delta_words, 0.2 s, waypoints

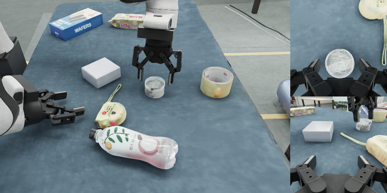R -205 483 541, 65 38 66, 71 0 -70, 85. L 29 460 616, -8 94 -33, -97 0 23, 78. Camera 506, 0 65 76, 100 0 0

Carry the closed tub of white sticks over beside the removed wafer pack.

R open 1 L close 40
